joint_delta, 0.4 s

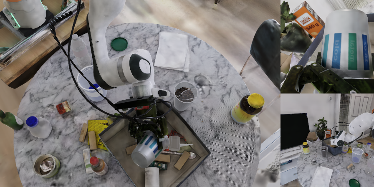R joints 31 70 -46 -79 -86 159 9, 827 -115 130, 69 -64 -34, -68 -41 -61, 82. Camera 914 -271 897, -29 34 -89, 76 65 0

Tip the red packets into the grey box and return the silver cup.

R486504512516504497480501
